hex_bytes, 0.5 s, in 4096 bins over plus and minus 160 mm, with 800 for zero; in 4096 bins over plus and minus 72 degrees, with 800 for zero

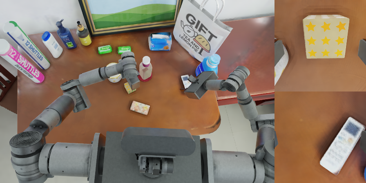R 264 1055 391, -36 87 34, 68 0 73, 78. L -44 1104 425, 0 100 0, 46 0 -89, 70. Camera 1196, 0 95 32, 100 0 0

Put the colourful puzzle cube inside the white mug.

8008008008008008000757DE8309278107EE7D6210
